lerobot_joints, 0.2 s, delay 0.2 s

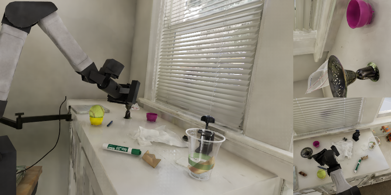R joints -8 104 56 22 -24 76, 490 42 115, 87 28 -40, -36 -18 -91, 33. Camera -34 -647 248, 71 69 -14, 71 -70 10
{"j1.pos": -7.7, "j2.pos": 104.1, "j3.pos": 56.1, "j4.pos": 22.3, "j5.pos": -23.5, "j6.pos": 76.1, "grip.pos": 44}

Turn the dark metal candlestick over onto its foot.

{"j1.pos": -7.6, "j2.pos": 104.5, "j3.pos": 55.4, "j4.pos": 23.8, "j5.pos": -24.8, "j6.pos": 78.5, "grip.pos": 47}
